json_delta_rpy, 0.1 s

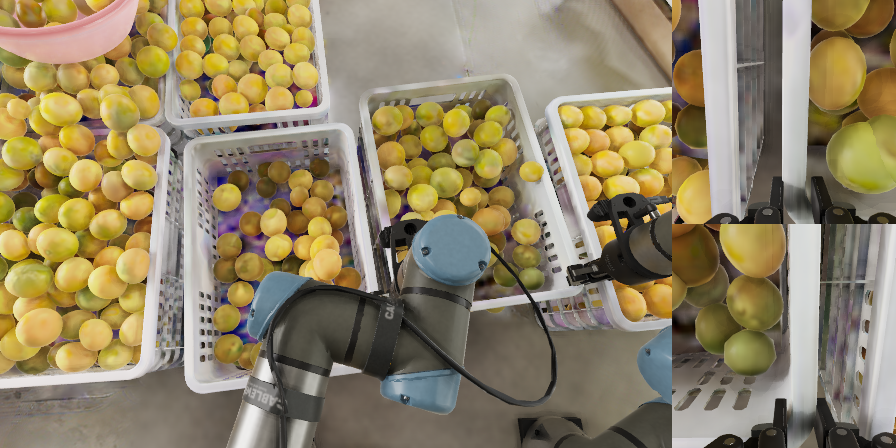R 351 -267 276, -8 -1 -100, 13 -99 0, 21. L 315 62 281, -7 -2 -100, 14 -99 1, 21. Camera 256 190 958, 29 -1 -96, -2 -100 1

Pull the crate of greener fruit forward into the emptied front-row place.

{"right": {"position": {"x": -1.2, "y": -0.2, "z": -2.0}, "rotation": {"roll": -0.2, "pitch": 0.8, "yaw": -0.3}, "grip": 0.24}, "left": {"position": {"x": -4.0, "y": 0.4, "z": 0.6}, "rotation": {"roll": 0.0, "pitch": 0.8, "yaw": -0.5}}}
